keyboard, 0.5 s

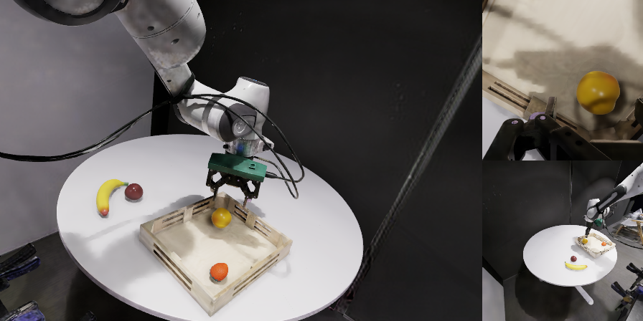R 62 477 691, 1 100 0, -98 1 18, 77. Camera 578, 9 44 89, 98 -20 0

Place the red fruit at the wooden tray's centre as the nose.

> d2 r5 s62 q10
